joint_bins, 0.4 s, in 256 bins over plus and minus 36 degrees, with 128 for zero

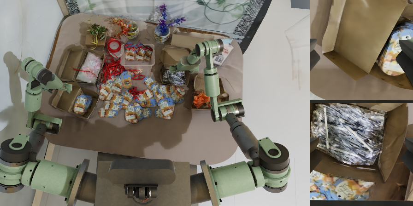R joints 146 -95 -82 -74 6 117 11, 550 -181 88, 15 11 -98, 10 -99 -9, 75. L joints 49 82 -89 -109 -30 142 -36, 417 443 123, 4 -2 -100, 1 -100 2, 75. Camera -34 -23 1330, 31 -1 -95, 1 -100 1

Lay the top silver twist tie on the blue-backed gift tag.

152 110 113 163 111 114 132 255 128 128 128 128 128 128 128 255
